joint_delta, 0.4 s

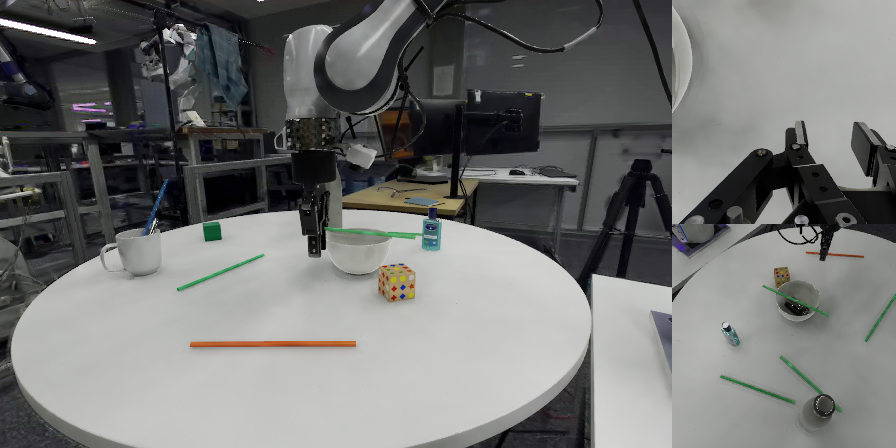R joints -2 21 19 -118 -8 137 -5, 567 165 116, 0 0 -100, -45 89 0, 38. Camera 199 598 299, 58 -77 -24, -80 -60 -2

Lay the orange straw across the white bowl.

R599594509545444545564499
